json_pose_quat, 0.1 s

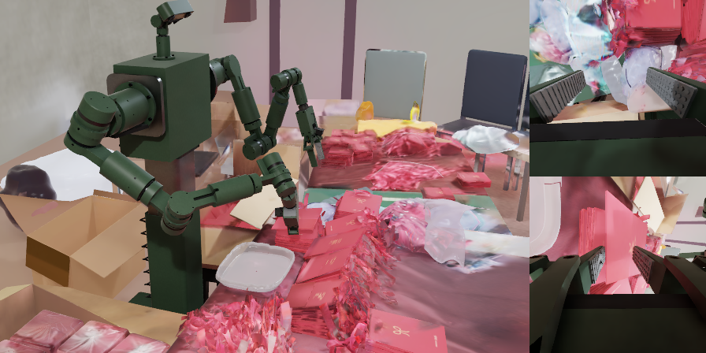R 421 50 100, -15 76 -64, -20 61 77, 44. L 395 429 180, 29 -1 -96, -1 -100 1, 85. Camera 947 -1676 918, -32 88 -34, 94 34 0
{"right": {"position": [0.421, 0.050, 0.100], "rotation": [0.026, 0.124, -0.896, -0.425], "gripper": 0.044}, "left": {"position": [0.395, 0.429, 0.180], "rotation": [0.004, 0.989, -0.002, 0.149], "gripper": 0.085}}

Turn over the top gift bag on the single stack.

{"right": {"position": [0.420, 0.056, 0.092], "rotation": [0.024, 0.126, -0.912, -0.390], "gripper": 0.046}}
